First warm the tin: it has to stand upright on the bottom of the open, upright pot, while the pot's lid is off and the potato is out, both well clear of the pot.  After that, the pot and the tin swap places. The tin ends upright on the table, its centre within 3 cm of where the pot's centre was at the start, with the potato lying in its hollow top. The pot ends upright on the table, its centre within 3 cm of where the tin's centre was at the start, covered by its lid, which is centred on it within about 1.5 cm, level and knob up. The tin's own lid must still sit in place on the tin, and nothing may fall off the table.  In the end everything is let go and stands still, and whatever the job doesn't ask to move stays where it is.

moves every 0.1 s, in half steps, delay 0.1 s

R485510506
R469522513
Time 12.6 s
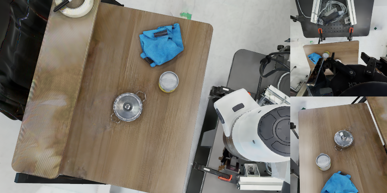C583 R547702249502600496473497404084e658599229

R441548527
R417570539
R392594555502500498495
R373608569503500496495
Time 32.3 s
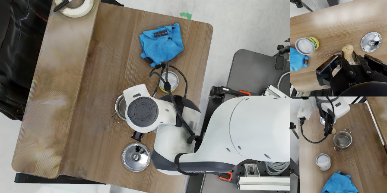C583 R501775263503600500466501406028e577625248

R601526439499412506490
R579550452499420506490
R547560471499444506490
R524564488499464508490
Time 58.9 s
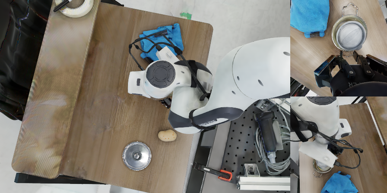C583 R508788288500600500567500426037e579634271

R498500500498500500525
R498500500498500500525
R498500500500500500519
R498502498500500500510
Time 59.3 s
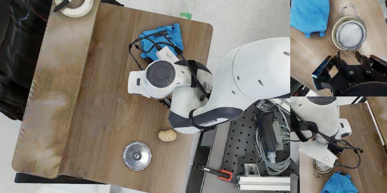C583 R508788288500600500567500426056e579634271

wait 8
R511488496
R522476491
R521446493
R519416493
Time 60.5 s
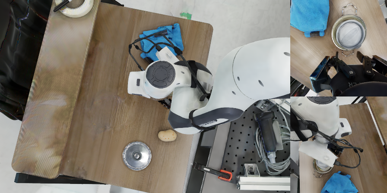C583 R508788288500600500567500426062e579633270

R524404500498500500505
R531402507498500500505
R547426534498500500513
R558450556500500498509
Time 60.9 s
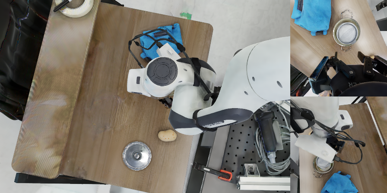C583 R508776288499600500567501426068e584627269

R565480561500500498513
R564498555498500498506
R551512533498500500507
R538516518
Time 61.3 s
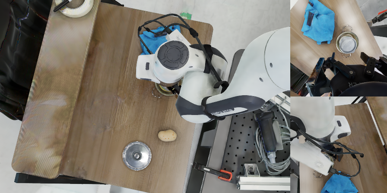C583 R515773297500600500567500426083e589623271

R521512506
R508508499
R504504501
R502504502
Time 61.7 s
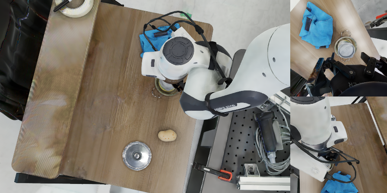C583 R518775298502600499567499425084e590623272

hold
hold
R504504503
R504502503
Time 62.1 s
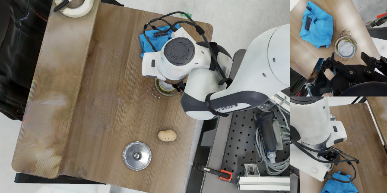C583 R518775298500600500567500426084e590623272

R503500505
hold
hold
hold
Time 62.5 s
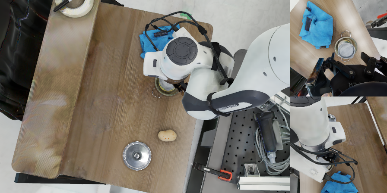C583 R519775299499600500567500426084e590623273

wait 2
R495514503
R491530507
R491546507
R490558509
R495556507
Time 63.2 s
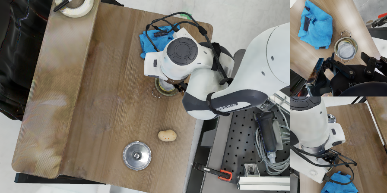C583 R519778298499600499567500425084e590625274

R497548504
R495532503
R493518505
R490510509
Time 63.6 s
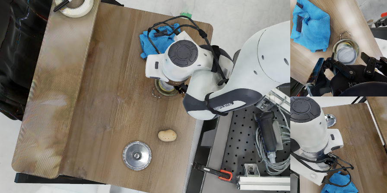C583 R520784298499600498566499425084e587628275

R488506510
R490506509
R495506503
R498506500500502498460
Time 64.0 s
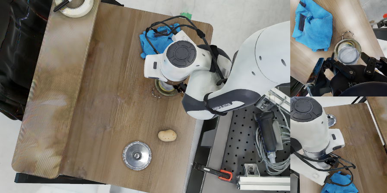C583 R519784299499600500568500426084e586629275

R500504498500502498460
R502500498500502498460
R502498500500502498460
R504498501500500498460
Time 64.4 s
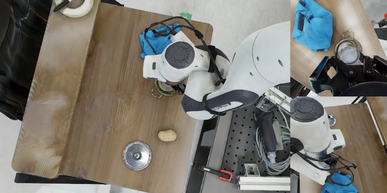C583 R518785299499600500567501426065e586630275

R504498499500500498460
R504498499500500498460
R504498499
R504498499
R504498499
R504498499
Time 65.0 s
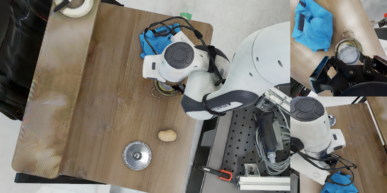C583 R518785299500600500567501426065e585630275

R513482494
R524468490
R522438489
R520410489
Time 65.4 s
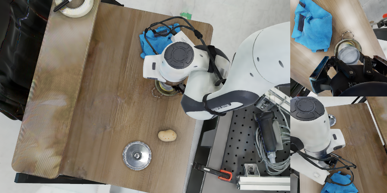C583 R519784299501600500567500426065e586629274

R499402482500504502490
R480404470498506502490
R435426449495516503490
R398450431495524503490
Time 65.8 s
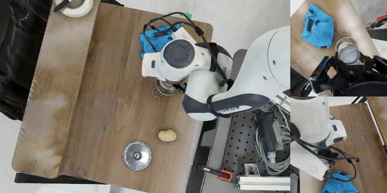C583 R518773298501600502566501425065e590622270

R368474414495532503490
R350492401493536503490
R353520405493538503490
R363546419493536503490
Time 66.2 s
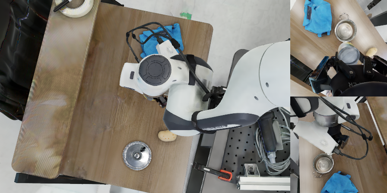C583 R502766286501600503555502417065e586623264

R391578448493530503490
R414600468494526501490
R443598489494520501490
R462588498494514501490
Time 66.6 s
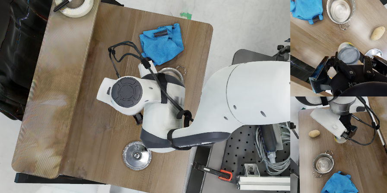C583 R488774277501600503544502410065e576632261

R476564500493508503490
R484544497495506505490
R485524495495504507490
R483512493495504507490
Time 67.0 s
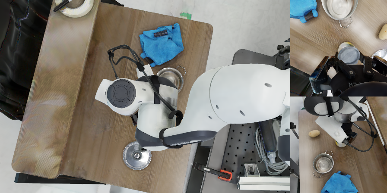C583 R487784277503600502541500409065e571640262

R483506493497504508490
R481504495497504508490
R483504493495502507490
R483504493495502507490
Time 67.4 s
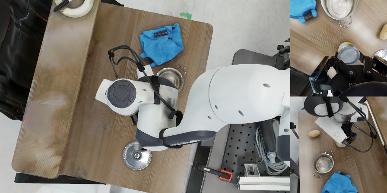C583 R487784277503600502540501408065e571640262

R487506496495502505490
R490506496
R494506497
R496504497
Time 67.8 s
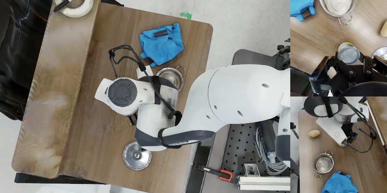C583 R485785277501600500538500408065e570641262

R498500500
hold
hold
hold
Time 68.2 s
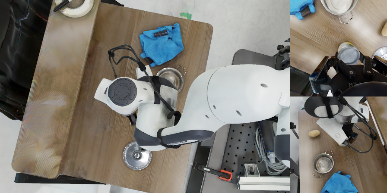C583 R485785277500600500539500408065e570641262

hold
hold
R504500499500500500520
R504500499500500500520
R504500499500500500520
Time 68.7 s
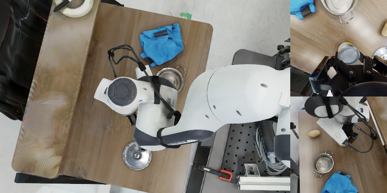C583 R484785277500600500539500408068e570641262

R504500499500500500514
R504500499500500500505
hold
hold
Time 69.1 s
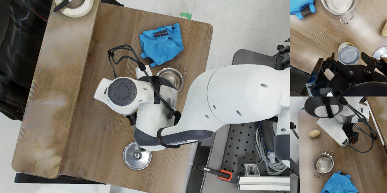C583 R485785277500600500539500408084e570641262

hold
hold
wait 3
R511478498
R521462495
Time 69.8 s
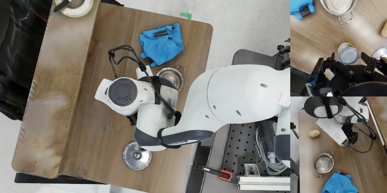C583 R485785276500600500539500408084e570641262

R523438494
R524420492
R536424476500506500500
R555436458498510498500
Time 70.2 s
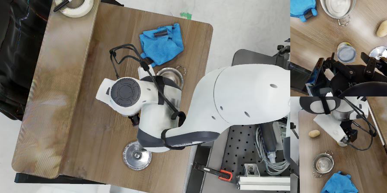C583 R486779276499600500540501408084e573636261

R597458429499520496494
R627474405498528498494
R645488396500530498492
R651496395500532498500
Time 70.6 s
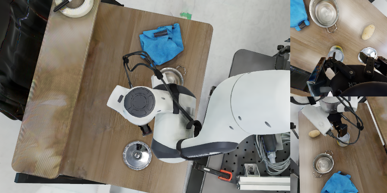C583 R494774269500600500535500406078e578628258

R625508419502528498500
R596518443504524501500
R561522471504518501500
R536524490504512501500
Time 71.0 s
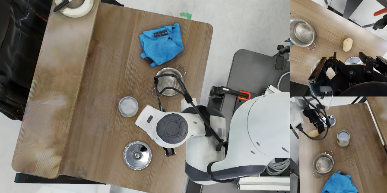C583 R515778253500600499523499403074e582621251

R516514501502508500500
R501506506502506500500
R495504507502506500500
R493502507502506500500
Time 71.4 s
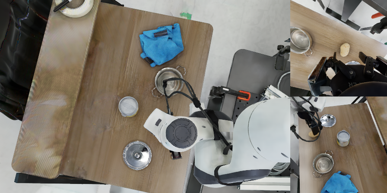C583 R519780252500600499520499402074e582620250

R493502505502506500500
R491502505
R491502503
R492502501
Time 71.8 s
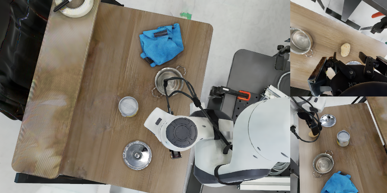C583 R519780252500600499519499402074e582621249

R492502501
R494502501
R496504501
R498504502
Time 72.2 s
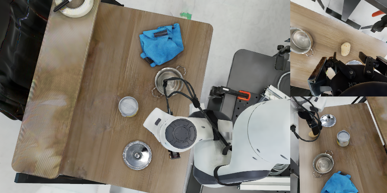C583 R518780252500600500518500402074e582621249

hold
hold
hold
hold
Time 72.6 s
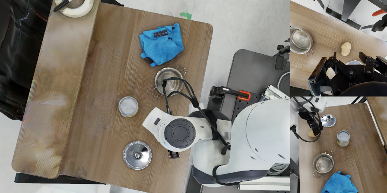C583 R517780252500600500518500402074e581621249

hold
R498510502500518500500
R491524503500536500500
R491540503500532500500
R492554499500522500500
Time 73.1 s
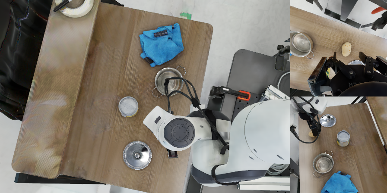C583 R517782253500600500509500400074e580622249

R498552498500510502500
R505546497500506502500
R502530498
R500514500
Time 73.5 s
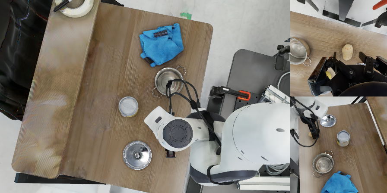C583 R518788253501600500503500400074e576627248

R496504499
R494498499
R496498499
hold
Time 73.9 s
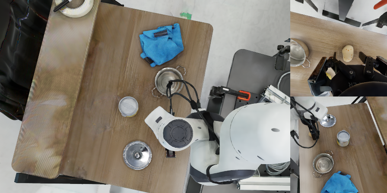C583 R518790253501600500503500400074e575628248

R498500500500502502460
R500500498500502500460
R502500498500500500460
R502500498500500500460
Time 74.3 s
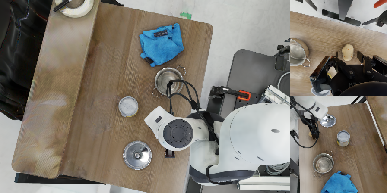C583 R517790253500600500502500400058e575628248

R502500500500500500460
R502500500500500500460
R502500500500500500464
R502500500500500500472
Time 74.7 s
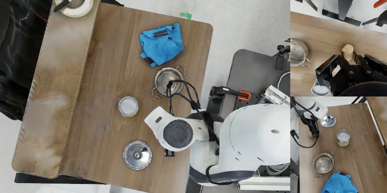C583 R517790253500600500502500400029e575628248

R502500500500500500471
R502500500500500500471
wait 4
R512484498
R523468496
R518430499
R510394504
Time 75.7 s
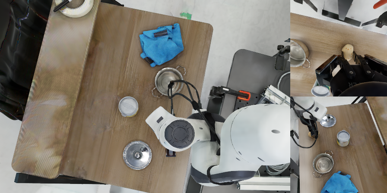C583 R519789253500600500502500400029e576627248

R480376521
R460370536
R419398560
R386428581497496495490
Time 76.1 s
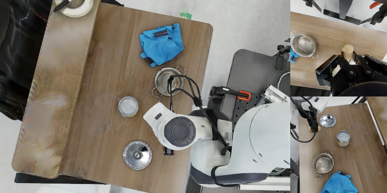C583 R514775256498600502500502400029e582620247

R365464594497496495490
R357492596495496495490
R369522584495494495490
R383540570495494495490
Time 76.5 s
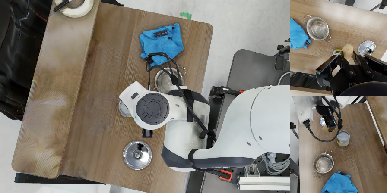C583 R497766269498600503499503400029e582621251

R414556545495494495490
R437562526495496495490
R464552510495496495490
R484540501495496495490
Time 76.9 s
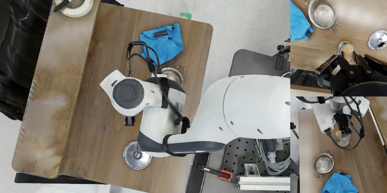C583 R487772276498600503500503400029e575630255

R492520501495496495490
R494506501494496497490
R492498501496496497490
R494496501496496497490
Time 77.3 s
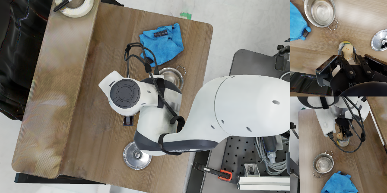C583 R485777277499600502500502400029e572634256

R494496499496496497490
R494498499496496497490
R496498499496496497490
hold
hold
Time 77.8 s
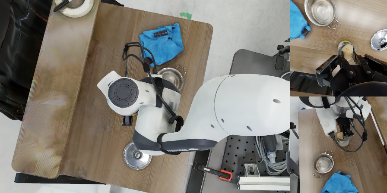C583 R485777277500600501501501400029e572635256

hold
hold
hold
hold
